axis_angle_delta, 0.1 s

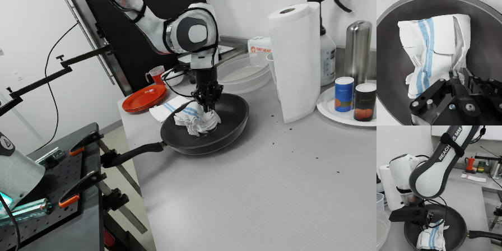R 573 111 41, -26 -4 -96, 95 16 -27, 14. Camera 347 -533 429, 17 84 -52, 86 -38 -34

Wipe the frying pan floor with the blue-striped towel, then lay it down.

position: 0.2 0.3 -0.1; rotation: 0.50 -0.83 -0.24 0.6; gripper: 0.0
